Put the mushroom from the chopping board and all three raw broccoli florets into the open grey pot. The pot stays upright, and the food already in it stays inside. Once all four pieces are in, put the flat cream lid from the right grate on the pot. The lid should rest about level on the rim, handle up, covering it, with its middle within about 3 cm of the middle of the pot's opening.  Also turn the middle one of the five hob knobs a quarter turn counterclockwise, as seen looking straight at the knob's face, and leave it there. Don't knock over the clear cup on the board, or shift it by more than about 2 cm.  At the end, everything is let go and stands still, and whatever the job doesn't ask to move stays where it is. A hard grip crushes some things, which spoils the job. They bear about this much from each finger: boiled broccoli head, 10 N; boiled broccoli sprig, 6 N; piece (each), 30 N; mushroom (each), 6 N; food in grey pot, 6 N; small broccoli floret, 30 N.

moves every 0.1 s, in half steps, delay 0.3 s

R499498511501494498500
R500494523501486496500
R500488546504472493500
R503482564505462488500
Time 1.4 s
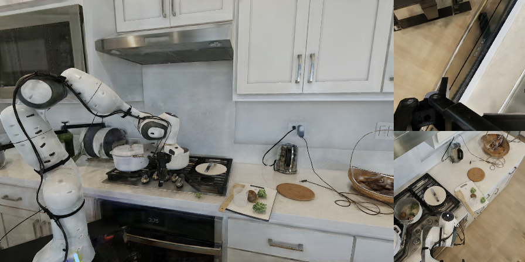C510 R453606473477597505473489596086e374495410

R507478579507454486500
R509476587506448484500
R511476588506446484500
R513478588505444482500
R516478589505444482500
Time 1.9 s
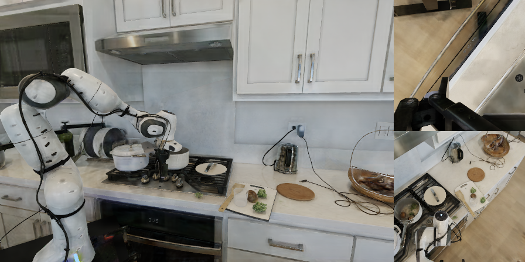C510 R451604482481598504456487589086e374495410

R516478589505444482500
R514476590506444484500
R514476591506444484500
R514476590506444484500
R514478583504448484500
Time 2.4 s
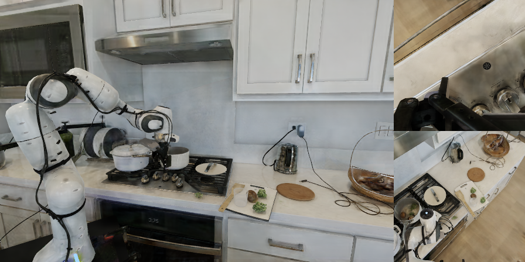C510 R450600497490599504429490569086e377495414

R514484569503458487500
R516486558503464489500
R515488550504470491500
R516488543504474491500
R515488540502476491500
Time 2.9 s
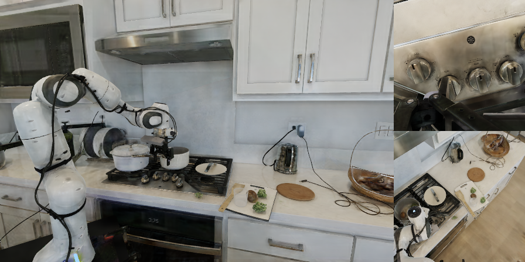C510 R450597512497600505410495543086e380495418

R513488534502480491500
R511490532502482493500
R511490532502482493500
R510490530502482493500
R512490528502484493500
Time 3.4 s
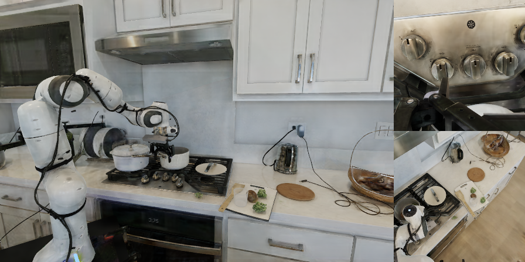C510 R451595517499600507405497532086e382495420

R512492522500488494500
R513494517501492496500
R512494513501494496500
R512496513501494496500
R511494511501494496500
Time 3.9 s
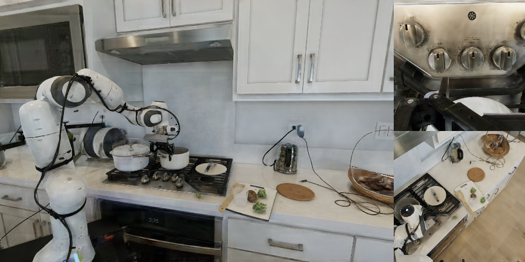C510 R451595520501600508404499527086e383495421

R511494511499494496500
R509496510
R504498507
R503500503
hold
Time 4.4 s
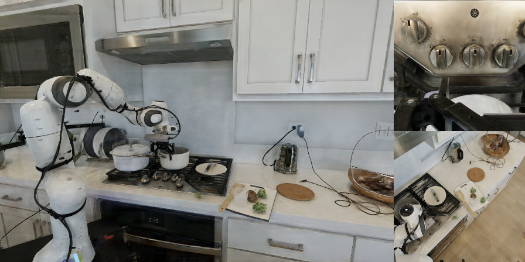C510 R452594521502600508403500525086e383495421

hold
hold
hold
hold
hold
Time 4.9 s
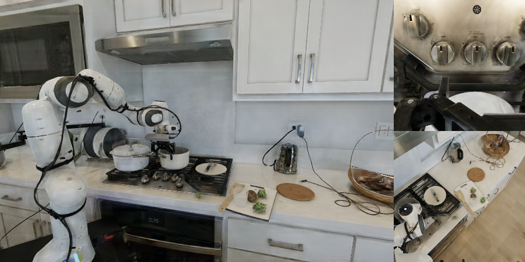C510 R452594522502600507403500524086e384495422

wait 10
R499518498504500501460
R500538500506500498460
R501568502510500499460
R500588506512500499466
R500588506512500499476
R498580509510500499486
R499566513510500499500
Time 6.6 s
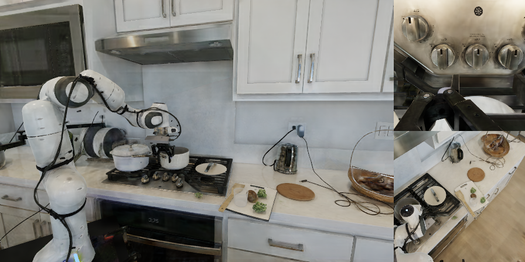C510 R452598521503600508403501524059e384496423

R499554513509500502500
R499544513509500502500
R499538513507500502500
R499532513506502500500
R499530513506502500500
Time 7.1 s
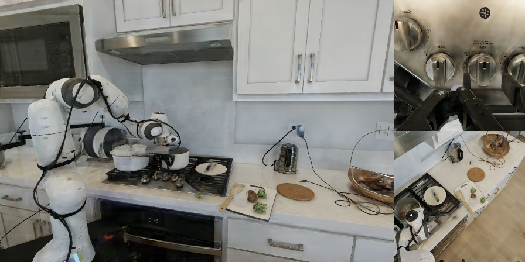C510 R453611521504599510403501523040e387496426

R499530513506502500500
R499530513506502500500
R497528511506502500500
R497524511506502500500
R496518509506502500500
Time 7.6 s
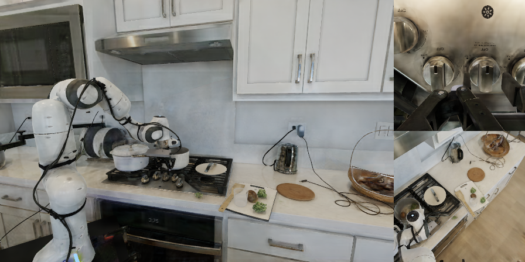C510 R453615522503599510403501523040e389497428

R496512509506502500500
R496510509506502500500
R496510509506502500500
R496510509506502500500
R496508507
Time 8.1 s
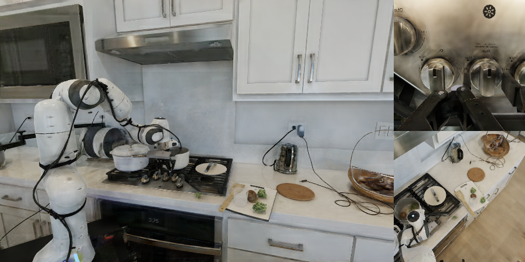C510 R453617522503599511403501523040e390497429

R495506505
R495502503
R497500503
hold
hold
